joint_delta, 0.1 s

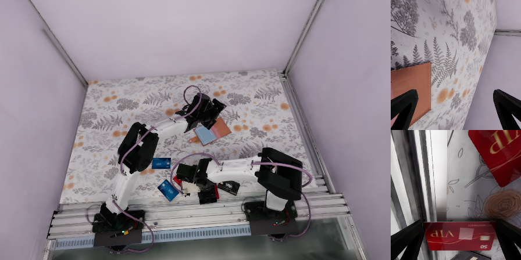R joints 70 99 55 -49 1 -25, 98 -52 15, 1 -4 -100, 100 8 1, 84. L joints -43 133 98 -2 13 -82, 438 -144 77, 43 -69 -58, 33 -48 81, 93. Camera -119 -12 912, 50 -1 -87, -7 -100 -2

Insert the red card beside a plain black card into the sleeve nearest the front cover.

R500479518475493500486 L500500500500500500501
